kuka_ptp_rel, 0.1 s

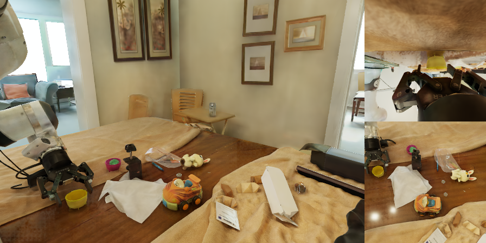R joints 40 33 11 -122 -42 98 165, 351 189 30, 9 -85 -52, 100 10 1, 85. Camera 203 -447 417, 63 73 -27, 75 -66 -1

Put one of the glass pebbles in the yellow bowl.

PTP_REL {A1 0.01, A2 -0.25, A3 0.01, A4 -0.12, A5 0.05, A6 -0.05, A7 -0.08}
GRIP(84.4)
